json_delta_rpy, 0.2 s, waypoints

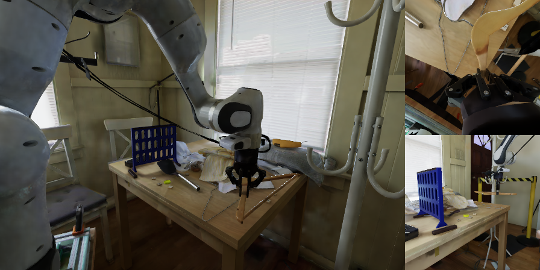R 558 121 101, 2 1 -100, 76 -64 0, 20. Camera 168 -375 443, 41 88 -23, 91 -42 1

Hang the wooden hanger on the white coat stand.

{"arm": {"position": {"x": -47.9, "y": 42.4, "z": 81.1}, "rotation": {"roll": 8.0, "pitch": -1.7, "yaw": -4.5}, "grip": 0.00}}
